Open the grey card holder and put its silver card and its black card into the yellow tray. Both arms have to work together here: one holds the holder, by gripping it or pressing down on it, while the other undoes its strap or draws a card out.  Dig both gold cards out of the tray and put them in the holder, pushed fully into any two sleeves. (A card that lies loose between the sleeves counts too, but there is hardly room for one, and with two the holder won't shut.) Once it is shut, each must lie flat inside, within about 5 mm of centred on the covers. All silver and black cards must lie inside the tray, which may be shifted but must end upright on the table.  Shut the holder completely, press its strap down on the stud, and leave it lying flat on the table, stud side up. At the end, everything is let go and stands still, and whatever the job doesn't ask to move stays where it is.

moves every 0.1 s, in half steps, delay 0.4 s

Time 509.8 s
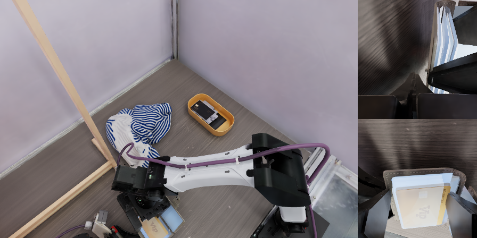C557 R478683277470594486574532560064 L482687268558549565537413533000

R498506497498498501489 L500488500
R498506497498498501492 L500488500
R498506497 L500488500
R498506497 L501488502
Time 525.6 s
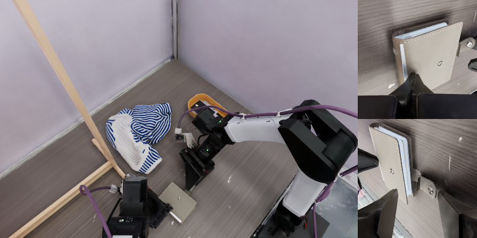C557 R510684304439567457546573549048 L494683288525585546557449564000

R490486503509504499500 L487524482491498508500
R495494512509504499500 L487524482491498508500
R496496514511504498500 L487524482491498508500
R497496515511502498500 L487524482491498508500
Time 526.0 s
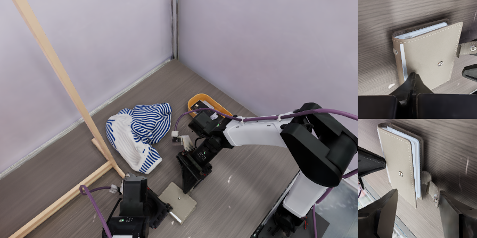C557 R508683301440567457546574550048 L494683288525585546557449564000

R498496513511502498500 L487524482491498508500
R498494513510502501500 L487524482491498508500
R497494511507502500500 L487524482491498508500
R497496506 L487524482491498508500
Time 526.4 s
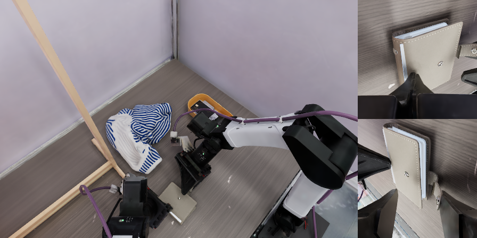C557 R507682301440567457547573549048 L494683288525585546557449564000

R498500504 L487524482491498508500
L487524482491498508500
L487524482491498508500
L487524482491498508500
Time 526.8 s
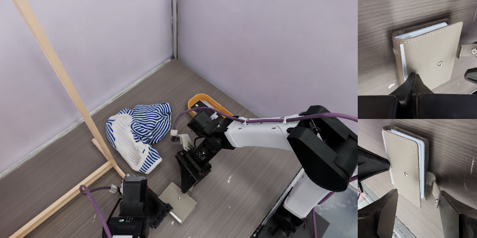C557 R507681302440569460547571552048 L494683288525585546557449564000

R488488491503500498500 L487524482491498508500
R480478481507500496500 L487524482491498508500
R473470474511500491500 L487524482491498508500
R470466476517500490500 L487524482491498508500
R478472485511502491500 L487524482491498508500
